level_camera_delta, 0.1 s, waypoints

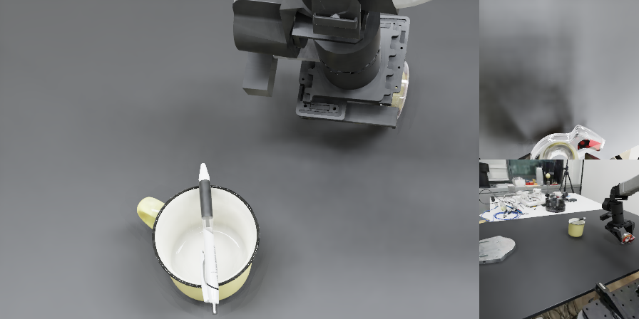R 175 521 351, 25 93 29, 16 -33 93, 60. Camera 557, 0 89 45, 100 0 0

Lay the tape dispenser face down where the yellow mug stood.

R500500500501500500483
